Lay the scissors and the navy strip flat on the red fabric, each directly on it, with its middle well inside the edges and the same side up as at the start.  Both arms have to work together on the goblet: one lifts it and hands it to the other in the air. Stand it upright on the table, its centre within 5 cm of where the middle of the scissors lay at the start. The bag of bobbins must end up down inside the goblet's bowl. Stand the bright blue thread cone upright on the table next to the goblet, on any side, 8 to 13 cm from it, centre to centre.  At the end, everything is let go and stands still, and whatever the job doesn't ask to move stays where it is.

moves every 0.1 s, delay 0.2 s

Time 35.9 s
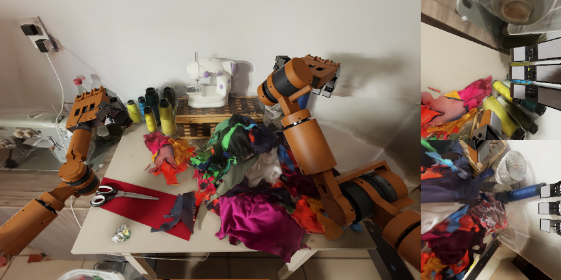C544 R572602410476597501404476513114e568599300 L413623408533593515423518561049e364621275 E500545

L490486535511506529500
L493491520506504517500
L496496505502500505500
hold
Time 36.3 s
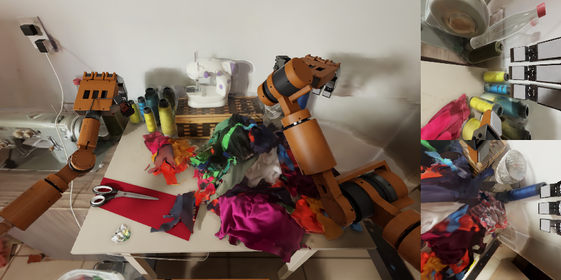C544 R572602410476597501404476513114e568599300 L409617422501596529426481565049e364615283 E500545

hold
hold
hold
B505500500
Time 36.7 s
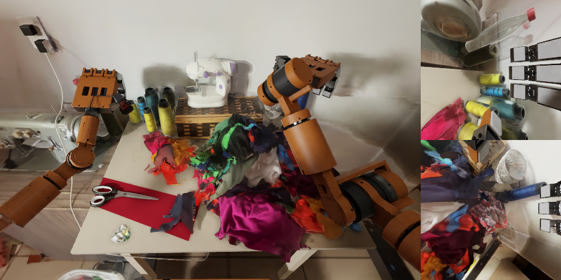C544 R571602410476597501404476513114e568599301 L409617422501596529426481565049e364614285 E500545

B510500500
B514500500
B517500500
B518500500
B519500500
B519500500
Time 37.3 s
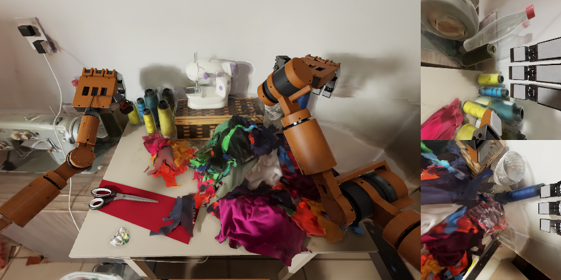C544 R574602412476597501404476512114e571599302 L411616423501596529426481564049e367614285 E500545

B519500500
B519500500
B518500500
B518500500
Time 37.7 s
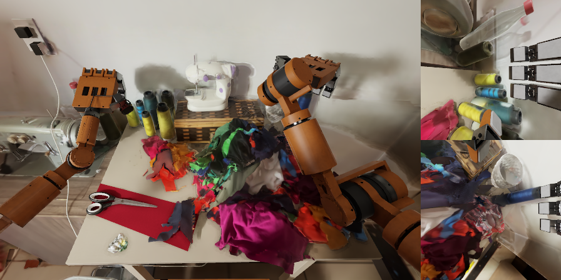C543 R576601419476597500404476512114e574598309 L413615429501596529426481564049e370612291 E500545

B518500500
B519500500
B519500500
B519500500
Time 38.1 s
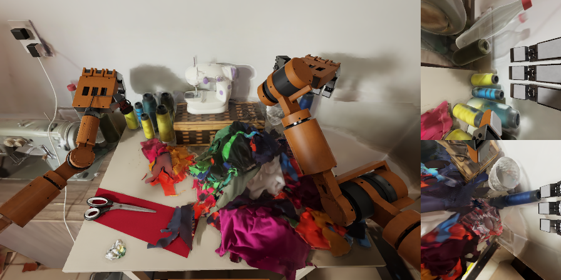C544 R572597411476597501404476512114e569594301 L409611422501596529426481564049e365608284 E500545

B519500500
B518500500
B518500500
B518500500
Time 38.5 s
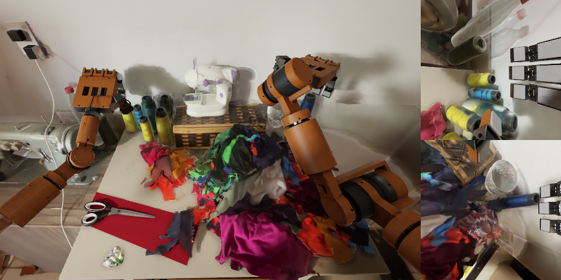C544 R572603414476597501404476512114e569600304 L409617424501596529426481564049e365614286 E500545

B519500500
B519500500
B519500500
B519500500
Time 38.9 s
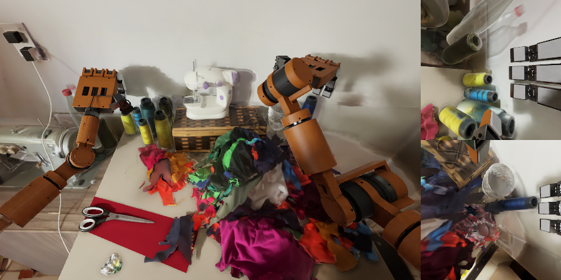C544 R573601414476597501404476512114e570598304 L410615425501596529426481565049e366612287 E500545

B518500500
B514500500
B509500500
hold
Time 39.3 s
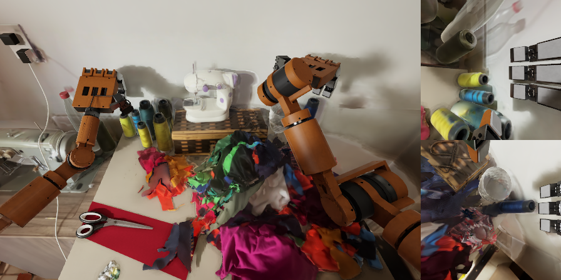C545 R572604412476597501404476513114e568601301 L409618423501596529426481565049e364615285 E500545

hold
hold
hold
L500505508
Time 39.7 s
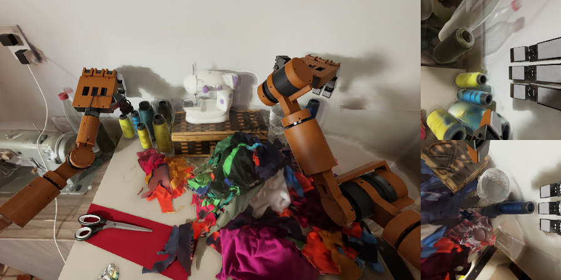C545 R574605410476597501404476512114e570602299 L411619420501596529426481565049e367616283 E500545

L501511515
L501512514
L501511513
L500510510
L500511506
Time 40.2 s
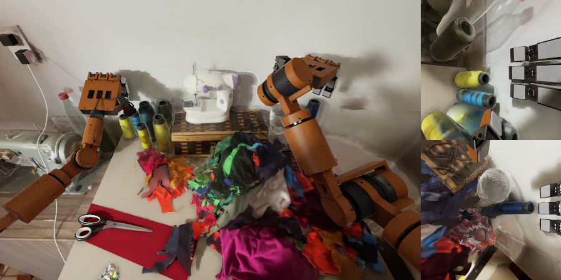C545 R574605410476597501404476512114e570602299 L411626426502596528426482565049e369615286 E500545

L501512504
L501512502
L500506501
hold
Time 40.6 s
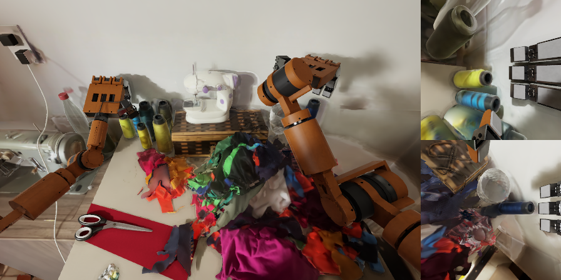C545 R574605410476597501404476512114e570602299 L411631427502596528426482565049e372614288 E500545

hold
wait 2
L501504502
L501508504
L500508503
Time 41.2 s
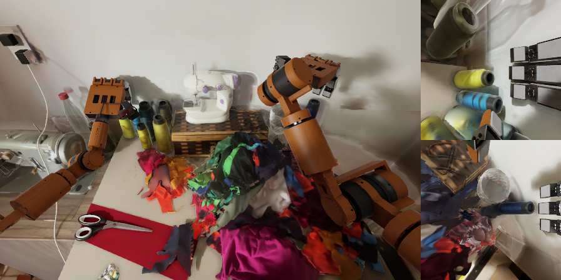C545 R574605410476597501404476512114e570602299 L411632428502596528426482565049e372614288 E500545

L500507501
L500507501
L501507500
L500506500
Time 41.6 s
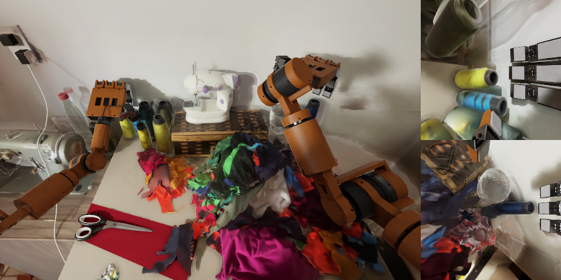C545 R574605410476597501404476512114e570602299 L412636429501596528426482565049e374614289 E500545

L500506500
L500504500
hold
hold
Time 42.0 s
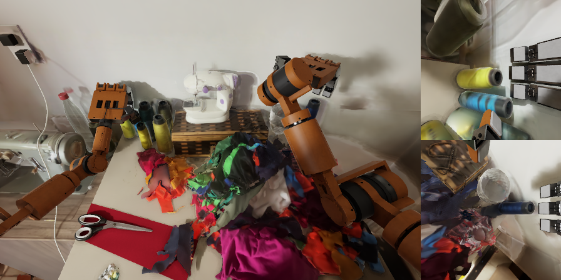C545 R574605410476597501404476512114e570602299 L412638429501596528426482565049e375614290 E500545

hold
L501500501500500501491
L501500501500500501491
L501500501500500500494
L501500501500500500493
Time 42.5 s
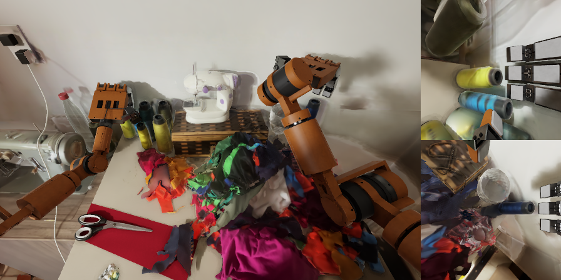C545 R574605410476597501404476512114e570602299 L412638429501596528426482565040e375614290 E500545

L502500502500500500495
L502500502500500500493
hold
hold
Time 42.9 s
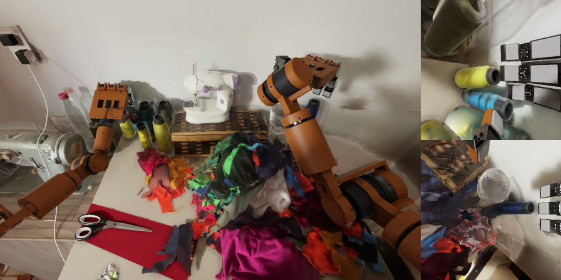C545 R574605410476597501404476512114e570602299 L412638429501596529426482564027e376613290 E500545

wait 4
L500495499
L500490499
L501489498
L500488498
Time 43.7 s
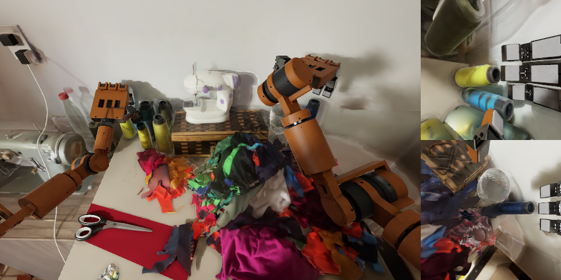C545 R574605410476597501404476512114e570602299 L413636429501596528427481565026e375613290 E500545

L500488497
L499488496
L500488493
L500488490
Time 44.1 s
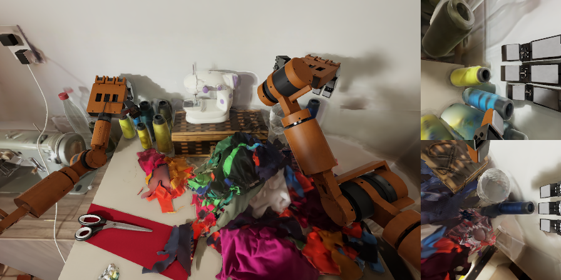C545 R574605410476597501404476512114e570602299 L413629428501596529426481565026e373614289 E500545

L500490488
L500491486
L500493483
L499496480
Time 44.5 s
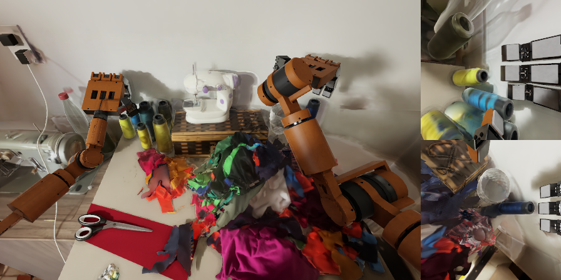C545 R574605410476597501404476512114e570602299 L413624423500596529426480565026e370616285 E500545

L498499479
L499499479
L500500487
L500501497
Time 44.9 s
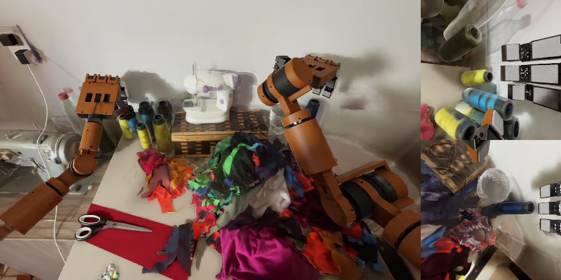C545 R574605410476597501404476512114e570602299 L413623415500596529426481565026e367619279 E500545

hold
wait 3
L495506489
L490512479
L488515477
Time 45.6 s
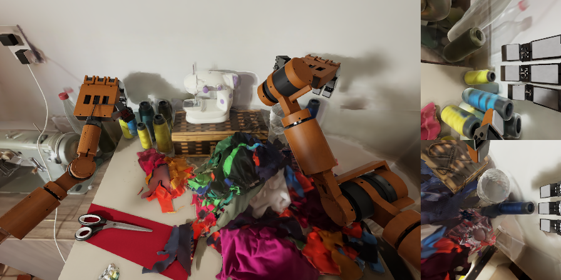C545 R574605409476597501404476513114e570602299 L412624412501596529426481565026e364620276 E500545

L488514478
L489513480497502499500
L491512482495505497500
L492512485495506496500
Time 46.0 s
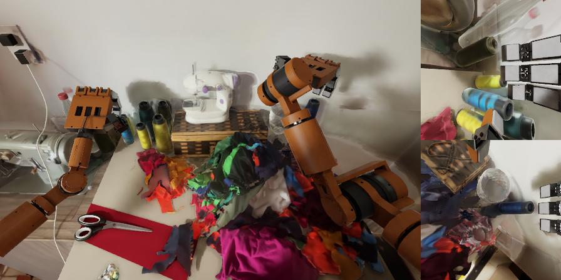C545 R574605410476597501404476512114e570602299 L407629403502596527427483566026e357620268 E500545

L492511487494506497500
L494511492496504498500
L497512495498502499500
L499511498
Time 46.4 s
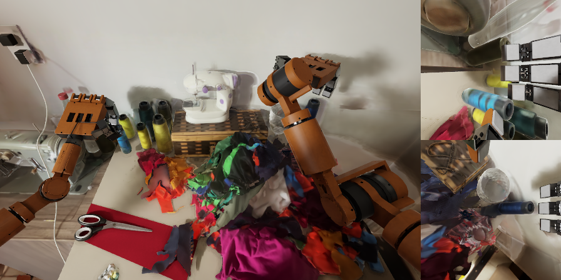C545 R574605410476597501404476512114e570602299 L404634397510598520432492573026e350617264 E500545

L500511500
L499508500
L500505500
L500502500
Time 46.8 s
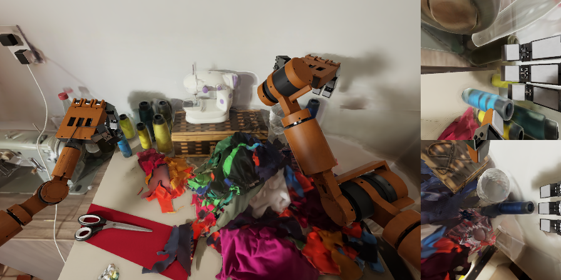C545 R574605410476597501404476512114e570602299 L404638397510598519432492573026e349617263 E500545

L501501499
L501501499500500500511
L501501499500500500512
L501500499500500500508
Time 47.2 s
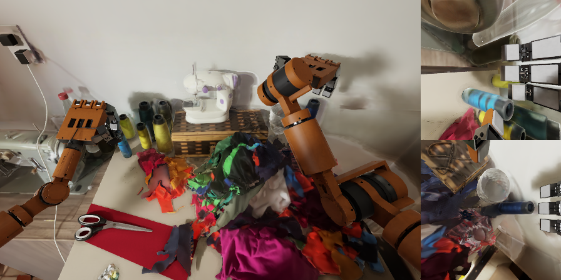C545 R574605410476597501404476512114e570602299 L404639397510598519432492573036e349617263 E500545

L501500499500500500507
L501500499500500500507
L501500498500500500508
hold
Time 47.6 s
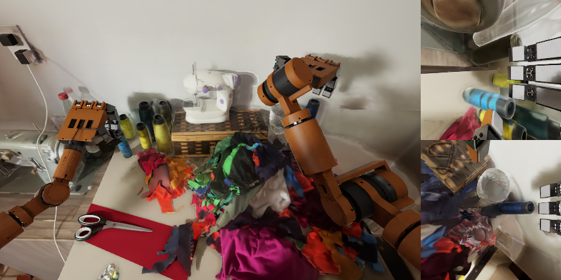C545 R574605410476597501404476512114e570602299 L404639396509598519432492573051e349617263 E500545

hold
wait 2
R500508500501498500500 L500488500
R500516500501496499500 L500477499
R500519499500497499500 L506474497499500499500
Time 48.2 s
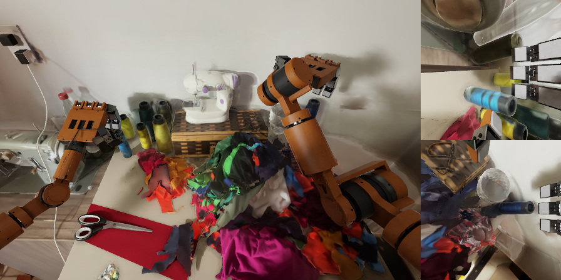C545 R574606410476597501404476511114e571603299 L405638395509598519432492573051e349617263 E500545

R500518499500497500500 L512475495497500498500
R500515500 L529477490494502496510
R500513501 L544479486491504495510
R500511502 L554480484490510496509
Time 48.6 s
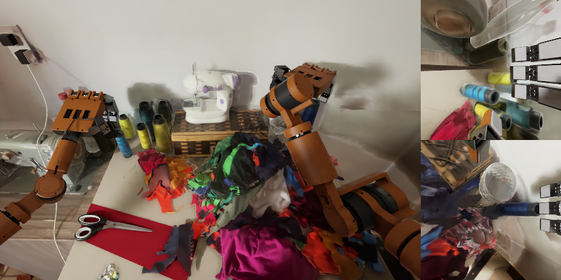C545 R574613409476597500403476507114e573608296 L409627393509598515432495573060e350617264 E500545

R501510502e507503501 L556480484490516499509
R500510501e507503501 L553480482493522503509
R500510501 L549480481497526505508
R500505501 L541483480502527508507
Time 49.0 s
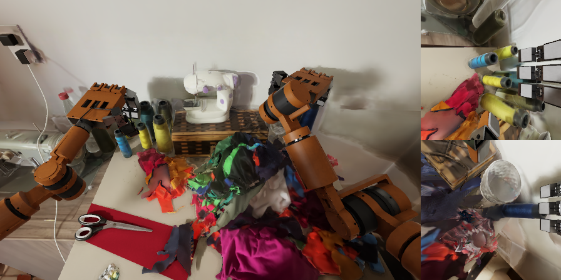C545 R574618410476597500403476507114e575610295 L433620386510599498450507587076e351612272 E500545

L536486479506527510507
L529489479510526512506
L525489478512526512507
L522492478514524513506
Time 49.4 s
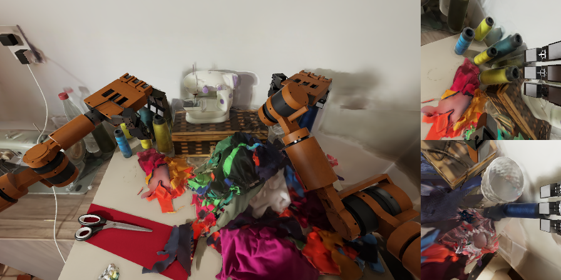C545 R574619410476597500403476507114e575610295 L450614376496600505489495599089e346602279 E500545

L520493478516523514505
L518494476517522514500
L516494477518520514505
L515496477519519514506
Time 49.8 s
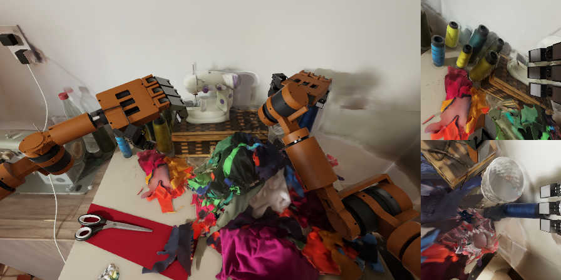C545 R574619410476597500403476507114e575610295 L458611366482593532527473592094e346599281 E500545

L514496477520519514500
L513497477521519515500
L513497478521519514500
L512497479521518514500e506497508
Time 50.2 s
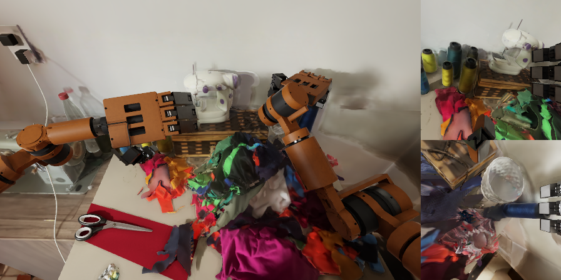C545 R574619410476597500403476507114e575610295 L464608357478573565559457569100e347597284 E500545

L511497479521518514500
L511499479522518514500
L511498479522518513500
L510499480522518513500
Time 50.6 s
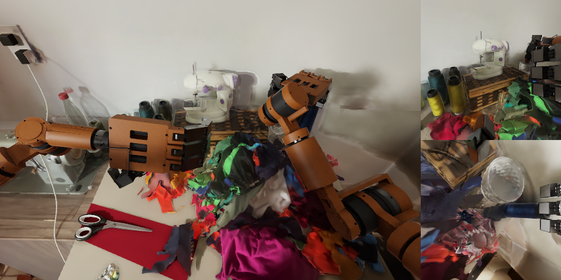C545 R574619410476597500403476507114e575610296 L469607348487543589583455534100e349594288 E500545

Re505501502 L510499480522518513500
Re505501502 L510499480522518513500
L510499480522517513500
L505499489512509508500e508500507
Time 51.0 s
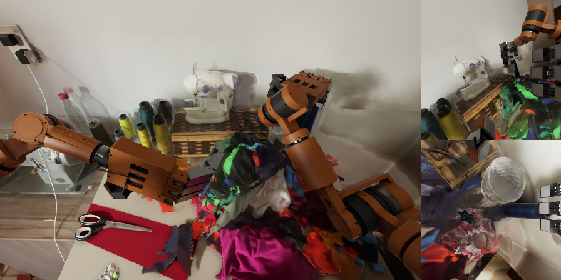C545 R574620410477597500403477507114e576610296 L474606339509510599594467495100e351590292 E500545

L501500498502502502500e505506502
hold
hold
hold
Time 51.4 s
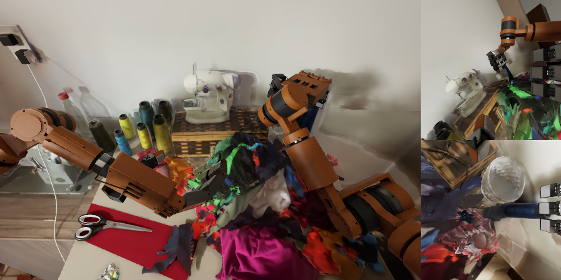C545 R574620410477597500403477507114e576610296 L475605336517500599595475484101e353589294 E500545

hold
R500507500
R499514501500502500500
R499516501500504500500
R499515501499504500500
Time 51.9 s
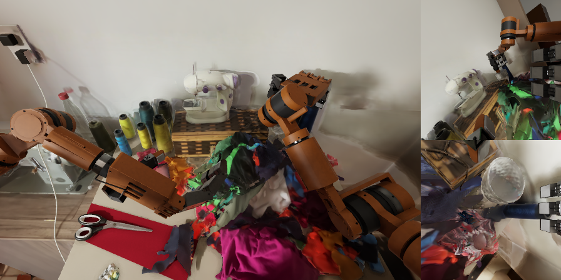C545 R574623411476597500403476508114e576610296 L475605336517500599595475484101e353589294 E500545

R498514501
R498514501500502499500
R499512500
R500509499
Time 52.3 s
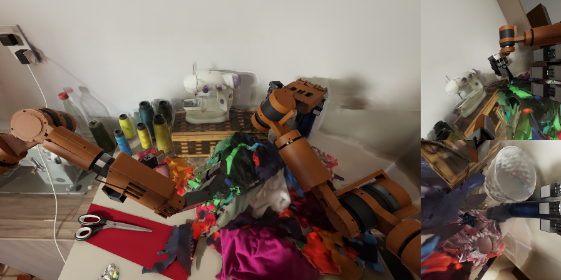C545 R573629411476597501404476513114e574609296 L475605336517500599595475484101e353589294 E500545

R501507501500500500494
R502505502500500500494
R503503502500500500493
R503501503500500500491
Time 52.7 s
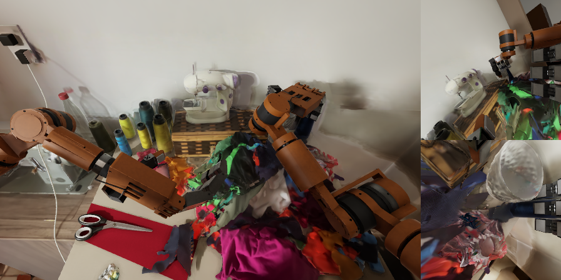C545 R573632411476597501404476513109e574609296 L475605336517500599595475484101e353589294 E500545

R503501503500500500492
R503501503500500500490
R502501502500500500491
R502500502500500500490
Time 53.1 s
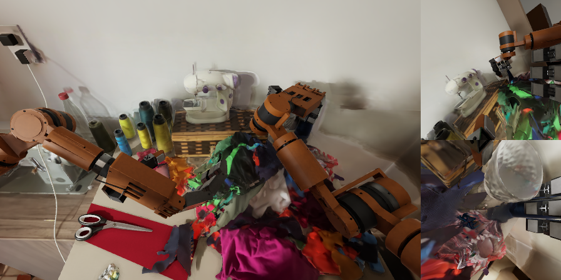C545 R575632412476597501404476513090e574609296 L475605336517500599595475484101e353589294 E500545

R502500502500500500491
R502501502500500500490
R502501502500500500492
R502500502500500500492
